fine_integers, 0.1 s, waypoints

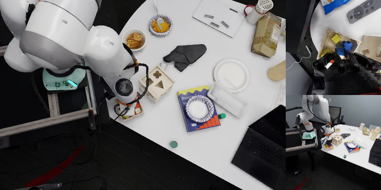R 264 -225 57, 0 -1 -100, 87 50 0, 30. Camera 287 -425 1054, 5 24 -97, 97 -23 0
26444,-22511,5727,15708,27105,-94,2976

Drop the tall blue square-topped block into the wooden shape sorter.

26400,-22132,11519,15809,27107,-41,33
